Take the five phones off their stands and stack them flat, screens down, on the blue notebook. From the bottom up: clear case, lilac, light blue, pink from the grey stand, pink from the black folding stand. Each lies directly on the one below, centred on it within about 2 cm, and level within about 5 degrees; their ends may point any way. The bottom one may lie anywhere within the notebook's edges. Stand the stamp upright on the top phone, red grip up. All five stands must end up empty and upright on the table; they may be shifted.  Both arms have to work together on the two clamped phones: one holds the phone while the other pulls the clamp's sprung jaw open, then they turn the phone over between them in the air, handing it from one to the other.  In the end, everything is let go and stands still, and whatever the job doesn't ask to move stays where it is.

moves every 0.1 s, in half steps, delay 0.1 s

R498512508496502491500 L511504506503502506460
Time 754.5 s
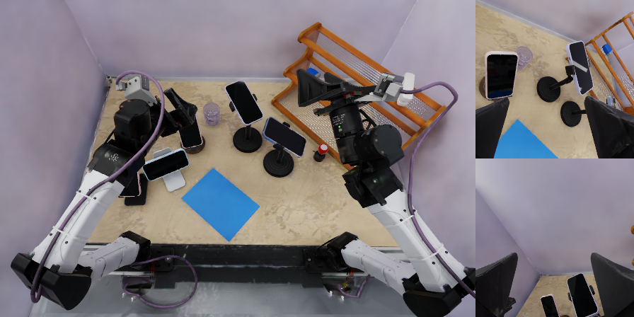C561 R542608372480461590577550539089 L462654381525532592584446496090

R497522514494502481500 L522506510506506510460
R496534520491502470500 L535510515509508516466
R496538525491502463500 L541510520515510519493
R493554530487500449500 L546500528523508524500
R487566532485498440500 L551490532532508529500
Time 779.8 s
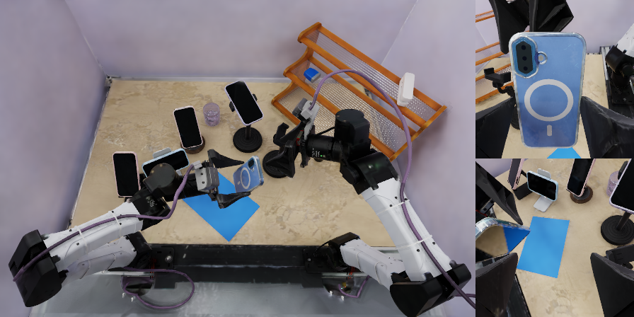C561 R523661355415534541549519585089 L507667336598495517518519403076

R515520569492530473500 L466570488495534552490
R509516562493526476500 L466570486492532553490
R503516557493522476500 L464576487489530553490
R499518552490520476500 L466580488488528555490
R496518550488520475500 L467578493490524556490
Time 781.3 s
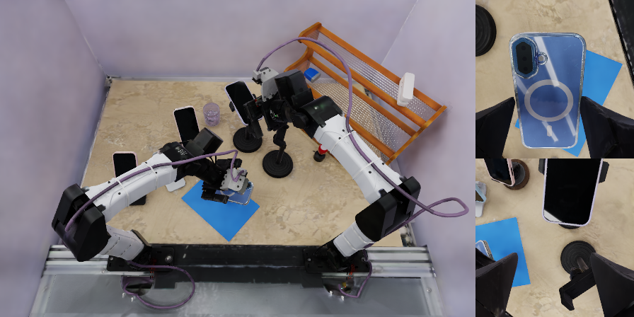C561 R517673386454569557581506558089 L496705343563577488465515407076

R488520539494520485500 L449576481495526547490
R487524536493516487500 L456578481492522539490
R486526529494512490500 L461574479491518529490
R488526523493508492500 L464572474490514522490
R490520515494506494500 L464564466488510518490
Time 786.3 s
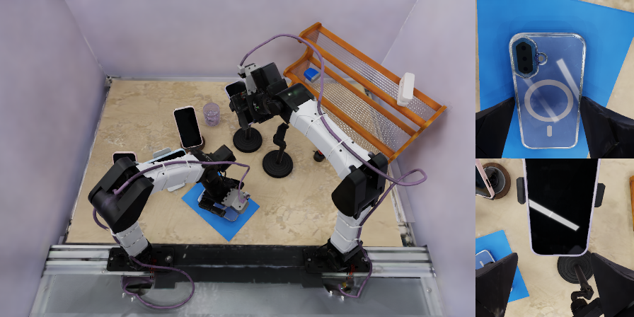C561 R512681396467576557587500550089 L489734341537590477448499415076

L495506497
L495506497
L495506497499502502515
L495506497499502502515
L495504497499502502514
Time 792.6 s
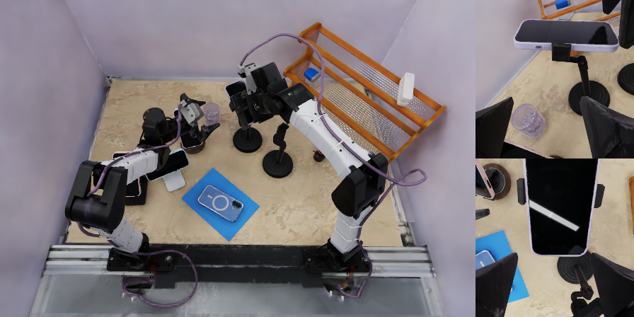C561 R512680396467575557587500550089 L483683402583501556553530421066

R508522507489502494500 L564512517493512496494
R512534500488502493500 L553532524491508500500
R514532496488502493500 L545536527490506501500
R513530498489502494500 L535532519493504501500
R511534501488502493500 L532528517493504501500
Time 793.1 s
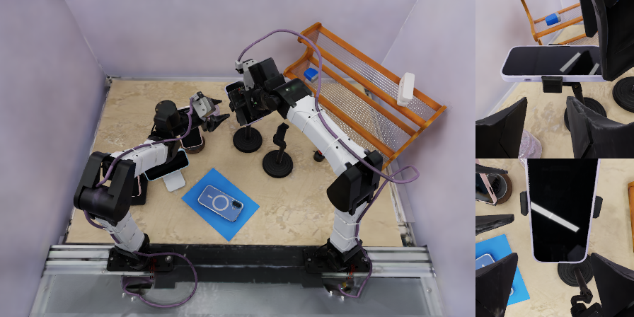C561 R510679398467575557587500550089 L493680404587499549547530417046

R509534505489502494500 L527532517493504501500
R508534507489502494500 L525532516493504501500
R509532505489502494500 L523534512493502501500
R509528505491502495500 L522532510493502501500
R508528507491502495500 L524528511493502501500
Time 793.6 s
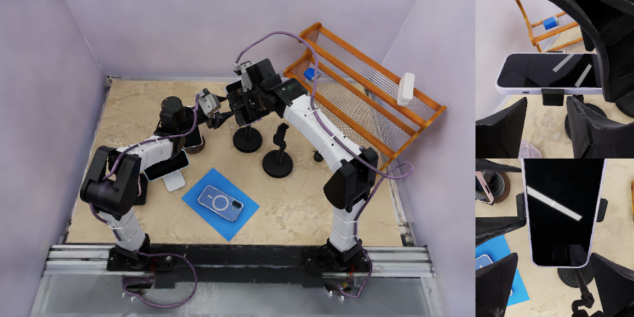C561 R509682399468577555587500550089 L497680406588499547545531416046

R509530505491502495500 L521526511493502501500
R508530507491502495500 L522528510493502501500
R505530503491500495500 L523528508493504501500
R504530500491500495500 L520528504493504501500
R504530497491500495500 L520528502493504501500
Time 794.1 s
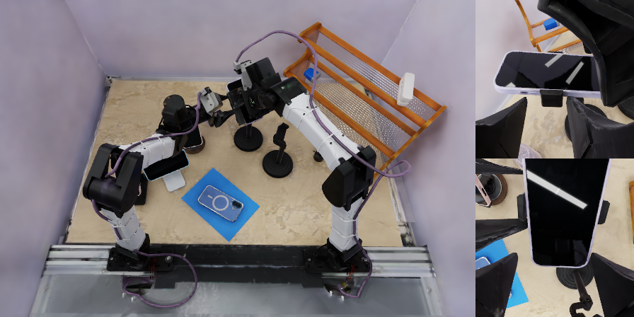C561 R510683401470577556587499549089 L498680408588498547545531416046

R503530495489498496500 L519528499493504501500
R503530495489498496500 L517528498493504501500
R505530496490498497500 L517528498493504501500
R503530495490498497500 L517528498493504501500
R500528491490498497500 L515526494493502501500
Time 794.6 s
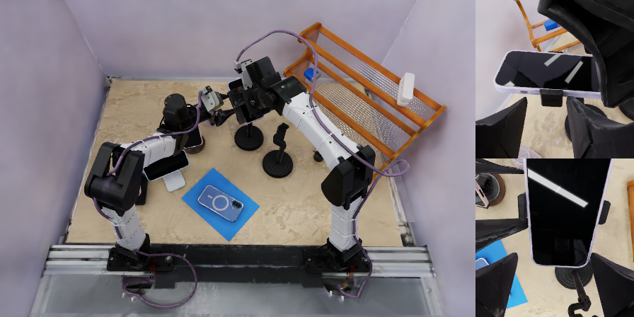C561 R510683402470577556588499548089 L499680409588498547545531416046

R499528490490498497500 L512526495493502501500
R499526490490498497500 L510526494495502502500
R499524490492498498500 L508524493495502502500
R499522490491498500500 L506522494494502503500
R497520489491498500500 L504522493494502503500
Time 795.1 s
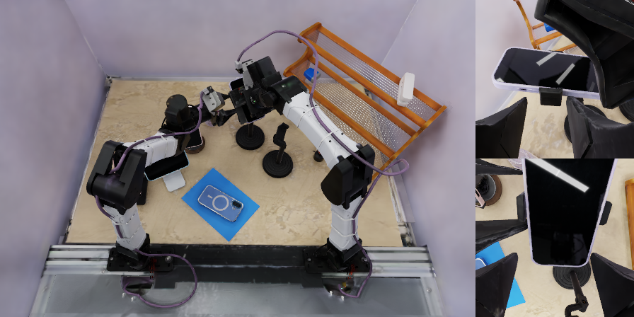C561 R511684402471578556588498548089 L500681410588497547546530417046

R495520488491498500500 L502520492494502503500
R495520488491498500500 L502520492494502503500
R500514487495500502500 L499518490495500504500
R507508483496500503500 L493516487496500507500
R507508483 L493516487496500507500
R510504482498500504500 L489512487498500508500
R511500479500500504500 L485510485498498508500
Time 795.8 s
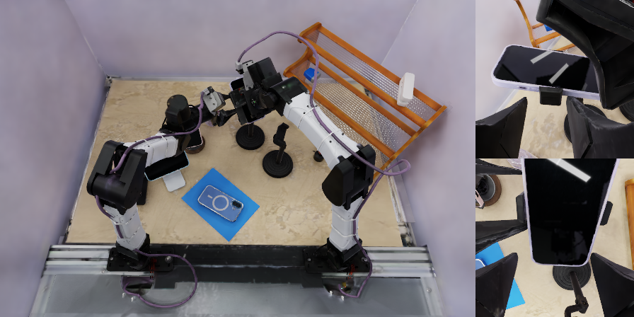C561 R512684402471577556588498548089 L500681410588497548546530417046

R514496478 L484510484500498509500
R515492476500500504500 L480504482501496510500
R519488474500502504500 L471488486507494508500
R519488474 L468478492508494507500
R518488476 L470476493509494505500
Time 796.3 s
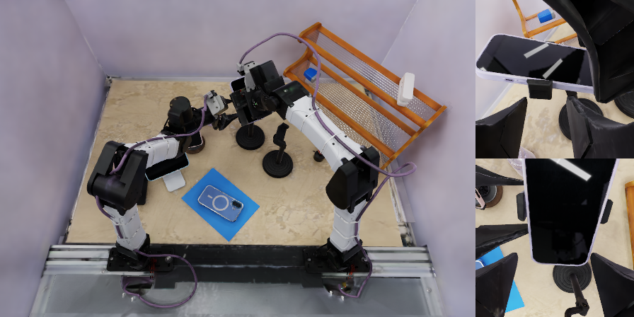C561 R512685402469576558588499548089 L501685408588502547544530415046

R516482484 L473474495508494502500
R515482485 L472474496508496502500
R515482485 L472474496508496502500
R515482485 L473472495509496500500
R514482487 L475474496509496500500
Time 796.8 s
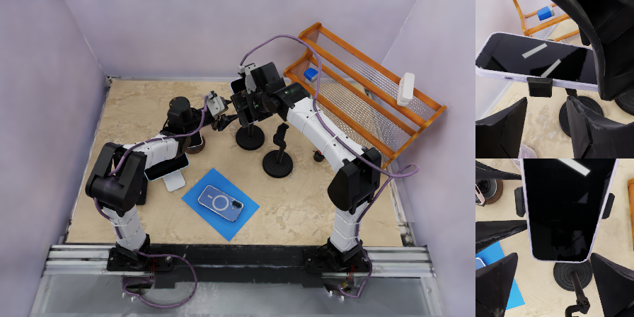C561 R512686400469576557587500549089 L500685407588504547544531416046

R511480492 L482476499507496499500
R508472502508504502500 L487482507505498498500
R504472509510502503500 L492494507
R503478511510502503500 L497500505
R500488512506502501500
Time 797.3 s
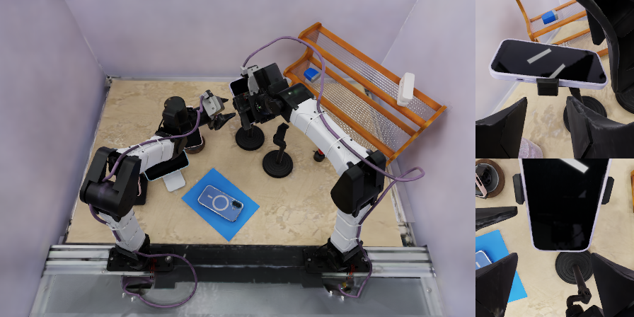C561 R514684397468577555588501548089 L497682406587502549545533417046

R499496511 L504502502
R497500510 L504502502
R497500510 L504500502
R497500510 L504500502
R498502508 L503502504
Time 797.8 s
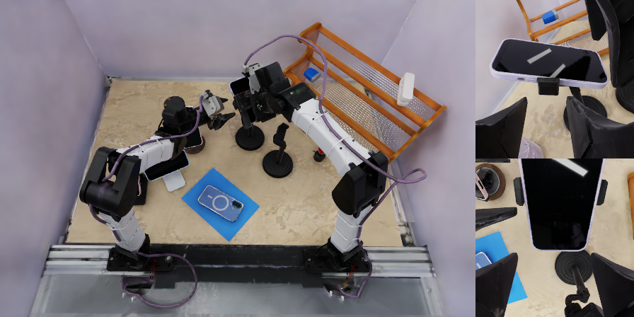C561 R514683398468576557588501548089 L497682406587502549545533417046

R499502506
R500504504 L501500503
R501504503
R499504502
R499504502
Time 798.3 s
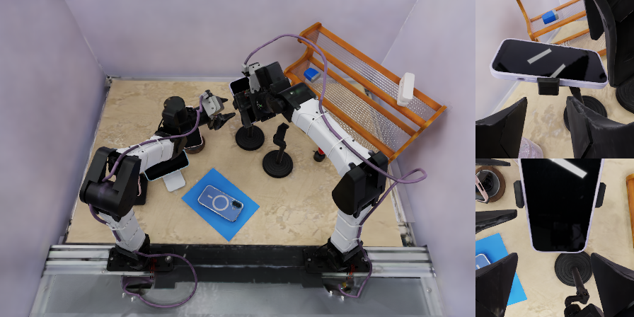C561 R514683398468575557588501548089 L497682406587502549545533417046

R499504502
R499504502
hold
L501496503
hold
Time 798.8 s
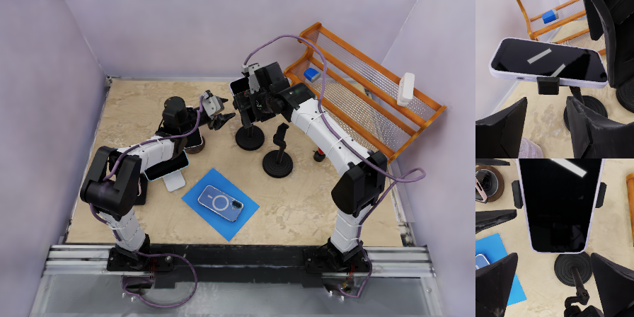C561 R514683399468576557588501547089 L497682406587502549545533417046

hold
hold
L502496501
hold
hold
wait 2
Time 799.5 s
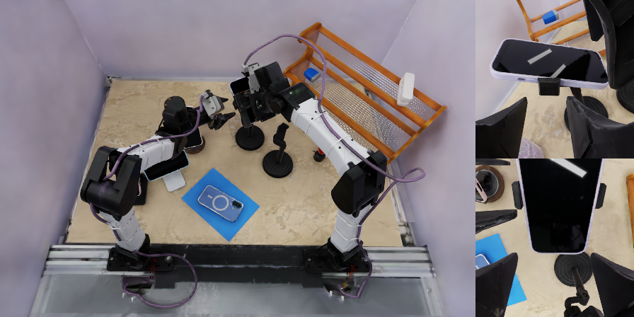C561 R514683399468576557588501547089 L497682407587502549545533417046

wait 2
R502502505506500501500 L502500501
R504504514510500503500 L504500502
R503512515508500502500 L506500506
R506520510503500499500 L508502507
R504520509 L509502505
R500524509499500497500 L508504502
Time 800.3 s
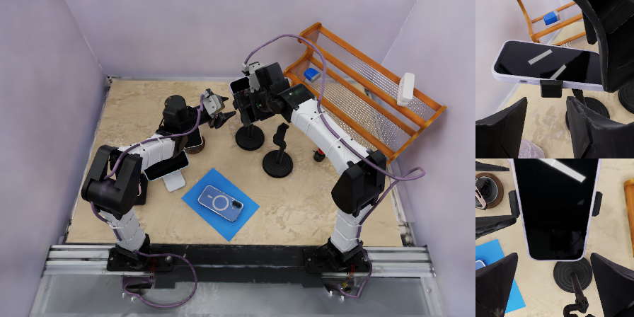C561 R514684401467573560588501547089 L498682408587502549545534417046

R498530508 L509502500
R498532508496498495500 L510502499
R498532508496498495500 L513500498502502501500
R498528508496498495500 L513502498
R498518508 L513502498
